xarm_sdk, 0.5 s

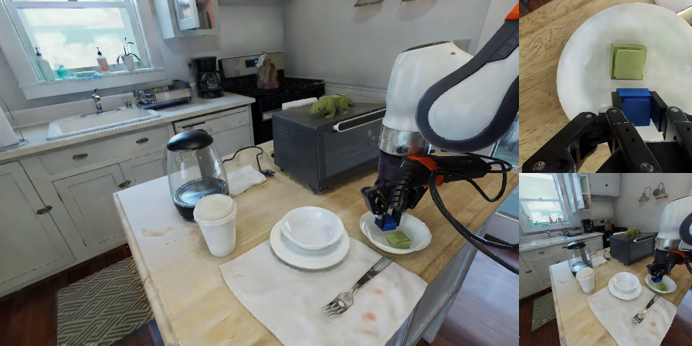R 480 5 40, -1 3 -100, 48 88 2, 32. Camera 297 481 413, 71 -53 -47, -62 -78 -7
arm.set_servo_cartesian([479.5, 4.7, 40.1, 179.0, -1.3, 151.1])
arm.set_gripper_position(305)

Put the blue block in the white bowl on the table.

arm.set_servo_cartesian([479.9, 2.2, 28.1, 180.1, -0.2, 150.6])
arm.set_gripper_position(0)
